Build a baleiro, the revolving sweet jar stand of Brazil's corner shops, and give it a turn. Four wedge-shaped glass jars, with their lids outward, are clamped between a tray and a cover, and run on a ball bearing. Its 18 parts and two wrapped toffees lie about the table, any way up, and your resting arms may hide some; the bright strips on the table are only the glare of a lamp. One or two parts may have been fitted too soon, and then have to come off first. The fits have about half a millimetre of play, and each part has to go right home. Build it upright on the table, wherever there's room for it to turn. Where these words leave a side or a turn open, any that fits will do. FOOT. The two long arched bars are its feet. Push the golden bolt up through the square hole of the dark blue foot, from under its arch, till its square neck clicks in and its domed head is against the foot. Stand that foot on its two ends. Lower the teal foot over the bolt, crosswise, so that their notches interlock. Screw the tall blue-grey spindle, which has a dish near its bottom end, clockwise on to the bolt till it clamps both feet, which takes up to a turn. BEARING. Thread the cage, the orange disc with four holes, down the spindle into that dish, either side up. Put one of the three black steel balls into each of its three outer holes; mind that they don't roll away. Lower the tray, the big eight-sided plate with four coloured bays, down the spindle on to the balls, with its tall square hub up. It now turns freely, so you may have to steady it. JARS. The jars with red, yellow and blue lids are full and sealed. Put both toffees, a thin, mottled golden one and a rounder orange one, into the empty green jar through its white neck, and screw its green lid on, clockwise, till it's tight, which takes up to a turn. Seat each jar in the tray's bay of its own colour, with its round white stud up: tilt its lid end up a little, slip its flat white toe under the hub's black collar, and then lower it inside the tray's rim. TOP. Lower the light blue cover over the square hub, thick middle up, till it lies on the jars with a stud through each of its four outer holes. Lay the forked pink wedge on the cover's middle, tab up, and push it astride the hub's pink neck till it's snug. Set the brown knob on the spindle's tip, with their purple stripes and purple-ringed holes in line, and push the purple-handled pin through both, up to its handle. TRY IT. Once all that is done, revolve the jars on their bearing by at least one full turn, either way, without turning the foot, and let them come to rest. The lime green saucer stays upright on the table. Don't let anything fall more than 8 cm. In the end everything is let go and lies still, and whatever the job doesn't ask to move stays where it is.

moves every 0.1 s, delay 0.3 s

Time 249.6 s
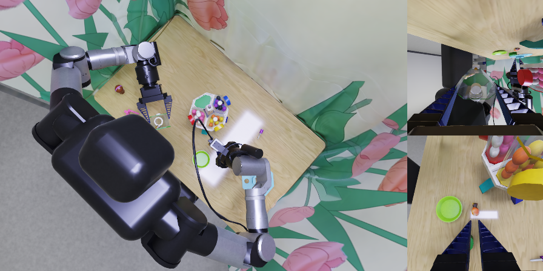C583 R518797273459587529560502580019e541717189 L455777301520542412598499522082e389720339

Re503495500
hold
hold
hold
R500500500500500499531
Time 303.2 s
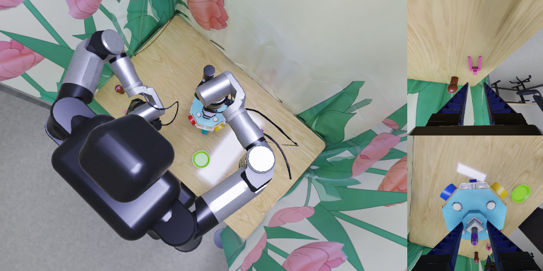C583 R508770313500600501472501404054e539689255 L413795315454587518465501406039e419704349

R500500500500500500524
R500500500500500500521
R500500500500500500505
hold
hold
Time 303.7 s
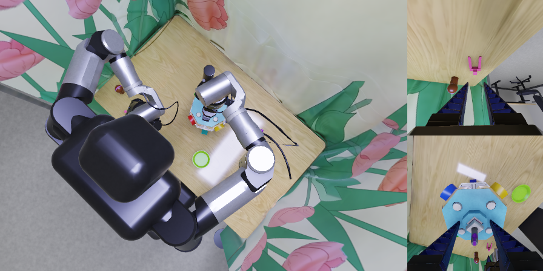C583 R508770313500600501472501404076e539688255 L413795315454587518465501406039e419704349

hold
R500487500 L494510503
R500477500 L488519506
R500480502 L488515504
R500483501 L491511502499499501500e486510498
R500483500 L493510502e484511498
R500482501 L493510502
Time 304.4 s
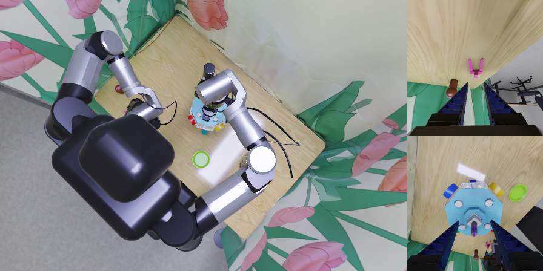C583 R508765313500600501473501404077e539686255 L411800316454587518465501406039e416706349

R499486500 L495508501
R500490501 L497505501
R500495501 L496505500
R500498500 L496506501e491507497
L495506500e490508497
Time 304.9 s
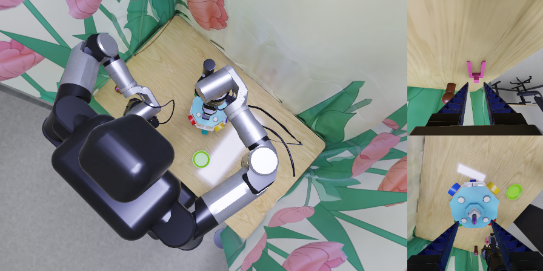C583 R507759313500600501473501404077e540683255 L408804317454587517465500406039e411709348

L497505500
L498505501
L498505501
L497503500
L498502499
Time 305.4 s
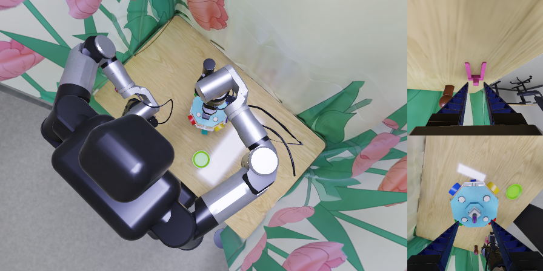C583 R508758313500600501472501404077e540682255 L407806318453587517465500406039e409711347

Le496504498
Le496503499
hold
hold
hold
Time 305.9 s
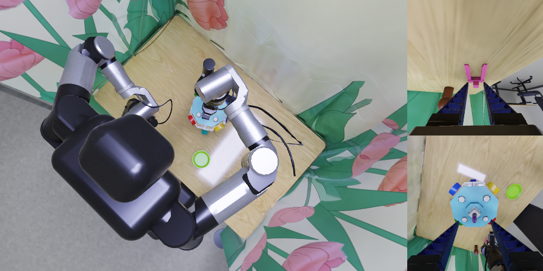C583 R508758313500600501472501404077e540682255 L406807318453587517465500406039e408712347

hold
R500500500500500500461 L500500500500499500461
R500500500500500500461 L500500500500500500461
R500500500500500500474 L500500500500500500475
R500500500500500500493 L500500499500500500489
L500500499500500500489
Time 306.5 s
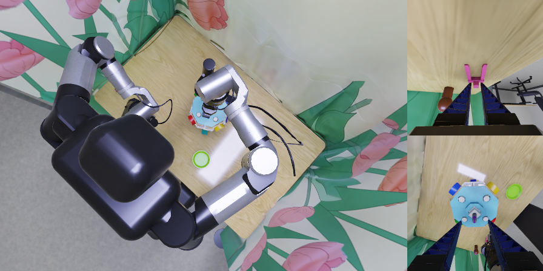C583 R508758313500600501472501404046e540682255 L406807318453587517465500406012e408712347

L500500500500500500489
hold
R512497496501493497500 L501485500
R524495491502485495500 L501470500
R518497493501490497500 L503477500
R514498493501492497500 L508478501500502499490
R518498492501488496500 L512471502500503500490
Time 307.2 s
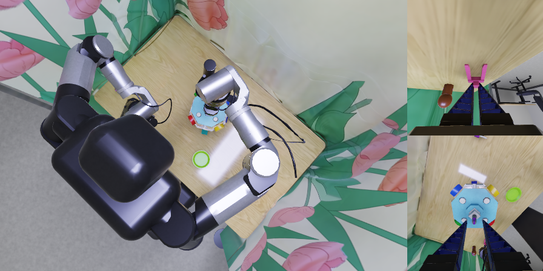C583 R512757312504600503483504402039e541681253 L406802318453586517466500406012e408710348

R519498492501488496500 L514471503
R517499492501489497500 L516472503500503499490e519477506
R518499492501489497500 L520471504500505499490e525473506
R519499492501489497500 L523470506501506499490
R511500495501493498500 L514480503501504500490
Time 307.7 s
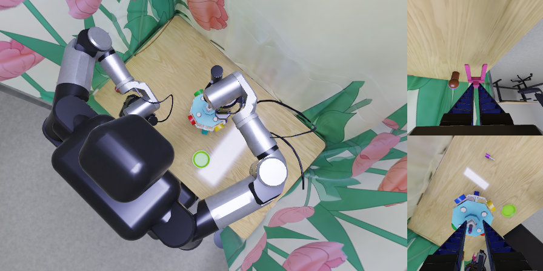C583 R521755308508599506502506400039e545679247 L410789318453587518463499407012e411702350

R511501495501493498500 L516480503500503499490
R515501493501489497500 L518474503500504500490e522470501
R519501491501489496500 L523470505501505499490e526463500
R511501494500493498500 L515480504501504499490
R512502495500493498500 L515480503500504499490
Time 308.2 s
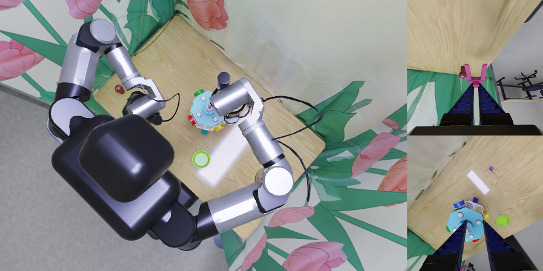C583 R530754305513599511522508403039e549677241 L420774320455587522455500410012e420691352

R516502494501490497500 L518474503500504500490e516470496
R519502492501489496500e507505483 L524470505500505499490e518463494
R511502494501492498500e504506489 L517481505501504500490
R510501494501493499500 L521486504501504499490
R515501494501490497500 L527485505500506500490
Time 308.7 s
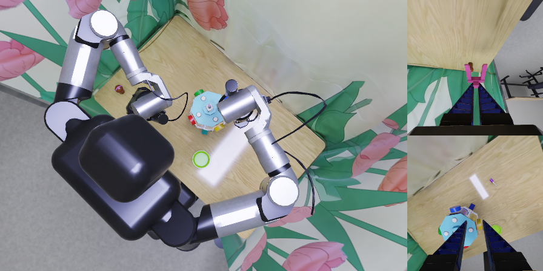C583 R537754302516598514537507407039e551677235 L428763321457587525449499414012e428678350

R519501493501488496500 L534482507500507499490e520473487
R511501495501493498500 L522489504501504499490e516473488
R511504494501493498500 L524495507502504499490
R515506494501490497500 L529498507500506501490
R519508491501489497500 L536498508500507500490
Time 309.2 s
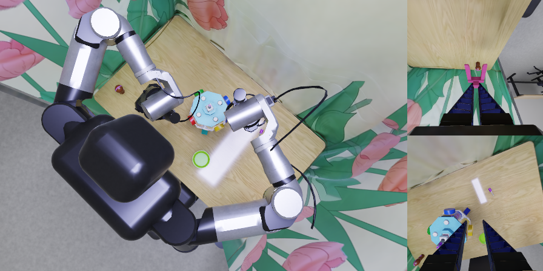C583 R544754299517597518551507414039e554677228 L440756323460587529441500419012e436669346

R511506494500493498500 L524499505501504499490e515489489
R511515494500493498500 L525499505501504499490e515489487
R514524494501490497500 L531499508501507500490
R517530490500490497500 L537499508501507500490
R510520493500493499500 L524499505501504500490
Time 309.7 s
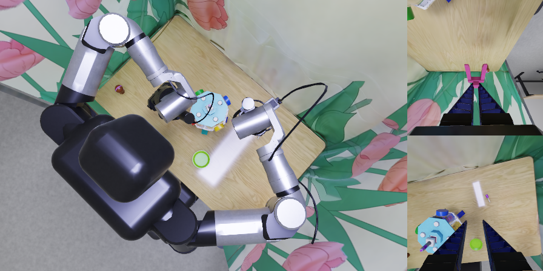C583 R550757298518595524565506424039e555678221 L454756326463587533433500426012e443666341

R510522493500494499500e501514490 L525500505500504499490
R514529494501492497500 L531501507500507500490e514498488
R515535492501491498500 L537501508500507499490e517500485
R510524494500494499500 L524501506501504499490
R511524493500495498500 L524502506501504499490
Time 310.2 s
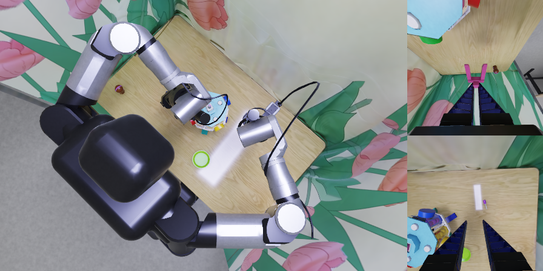C583 R557769295519594528576504436039e556683216 L469757329467587537425499434012e451666336

R513529495501492497500 L531504506500507500490
R514534490500492498500 L534504507500507500490
R510524493500495499500 L523503505500504500490
R507521496500496499500 L518504503501502499490
R506520499500496499500 L516506502501503500490
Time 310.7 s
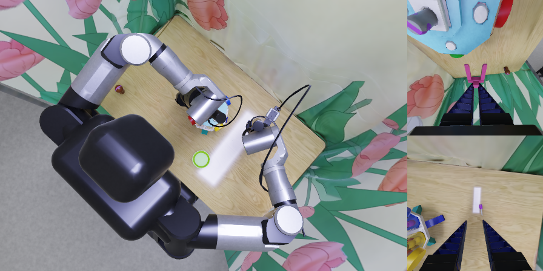C583 R564784292518593533585502447039e555689213 L485758332472587541417499444012e457668330

R506519497499497499500 L514507501
R506515498 L512505501500502500490
R504513499500498499500e498511499 L510504501
R503511499e498510498 L508503501
R502508499500498500500 L506503501500501500490
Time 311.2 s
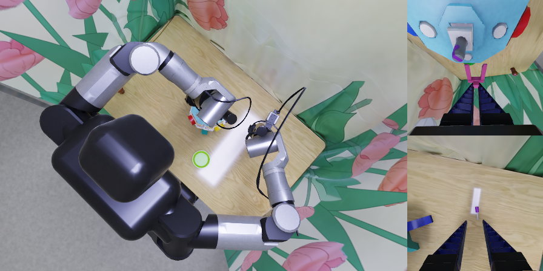C583 R567791291518592534588501452039e555693212 L492761332474587542415500448012e461671326

R502507500 L505502501
R502507499 L505502501
R501508499500499500500 L505502501500501500490
R502508499 L505503501
R501506499 L503502501
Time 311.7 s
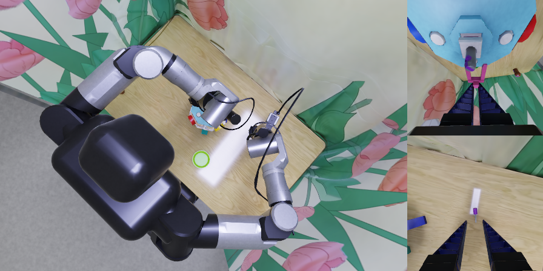C583 R568794291518592535589500454039e554696212 L495762332474587543414500449012e463673324

R500503499 L501501501
R499502499 L500500502
R499502499
R499502499
R499502499
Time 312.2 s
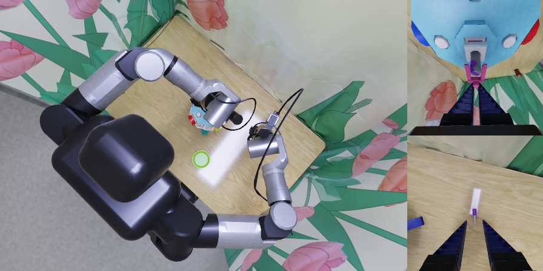C583 R569796291518592535589500455039e554697212 L496763332475587543414500450012e464674323

R499502499
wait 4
L500504500
L500509500
L501510496
L503507492
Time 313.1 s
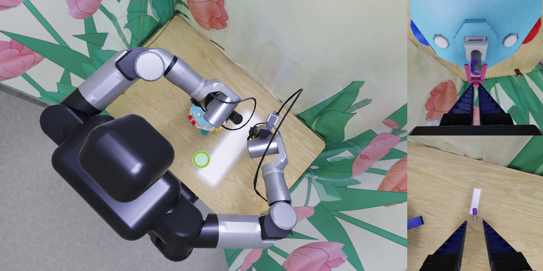C583 R569796291518592535589500455039e554697212 L496764333475587543414500450012e464675323

Re500500500 L503503494e501509499
L503501493
Re500500500 L502501493e501506500
L504500491
Re500500500 L502500494e501504498
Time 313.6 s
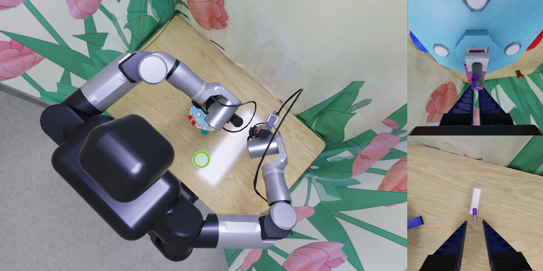C583 R569796291518592535589500455039e554697212 L497766330475587543413500450012e465678321

L503500492
Re500500500 L502500495e501503499
L503500494
L503501494
L503500494
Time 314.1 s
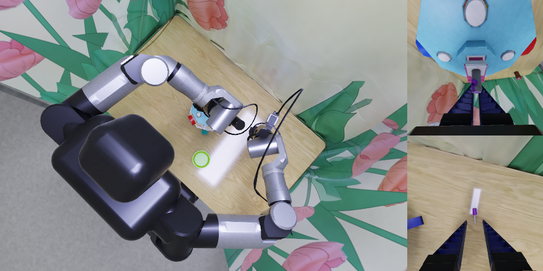C583 R569796291518592535589500455039e554697212 L499766328475587543413500450012e466680320

Re500500500 L501500497e500503501
L502500495
L503500493
Re500500500 L503500495e501504499
L503500495
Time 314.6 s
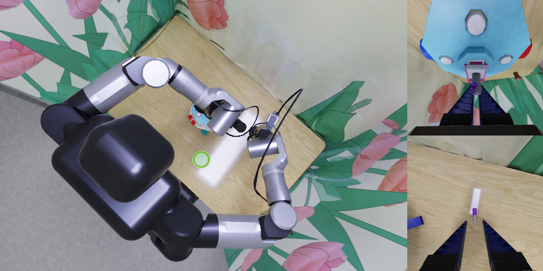C583 R569796291518592535589500455039e554697212 L499766326475587543414500450012e466681319

L503501494
L502500495
L501500497
L501500498
L501500498
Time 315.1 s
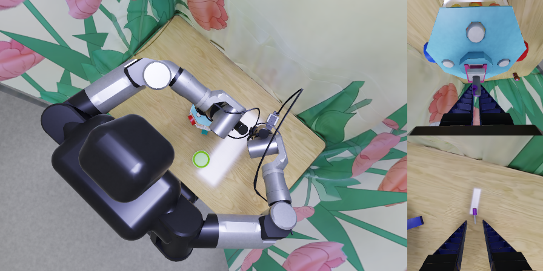C583 R569796291518592535589500455039e554697212 L500766325474587543414500450012e467683318

L501500498
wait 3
L500500499500500500540
L500500500500500500540
L500500500500500500540
L500500500500500500540
L500500500500500500528
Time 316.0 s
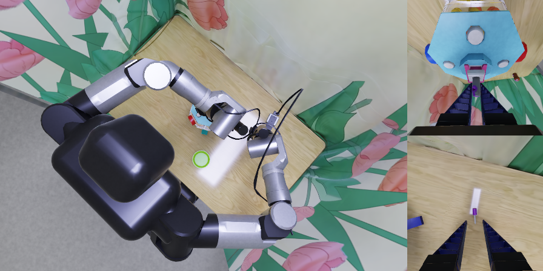C583 R569796291518592535589500455039e554697212 L501766324475587543414500450045e467683317

L500500500500500500514
hold
hold
hold
hold
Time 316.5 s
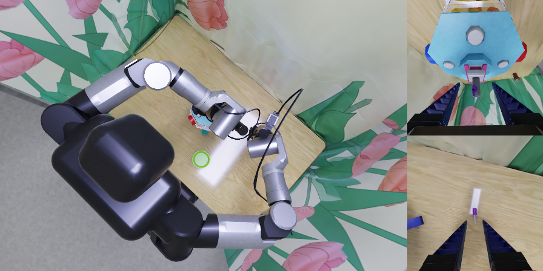C583 R569796291518592535589500455039e554697212 L501766324475587543414500450080e467682318

L500492499499493497500
L501484498499485494500
L502481498499482493500
L502483497498483494500
L501490498498483494500
L502496498498482494500
L501500498498482494500
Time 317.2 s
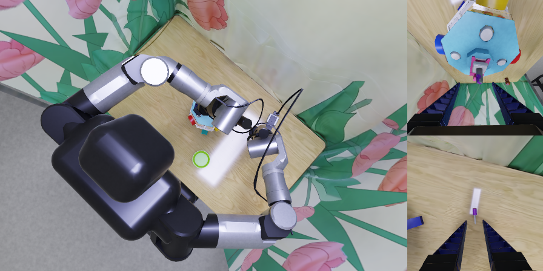C583 R569796291518592535589500455039e554697212 L501760322474590535427505431080e466680319

L501501498498482493500e497490505
L501501497498482494500e496488505
L501498501500483494500
L501500499499483494500
L501500497498483494500
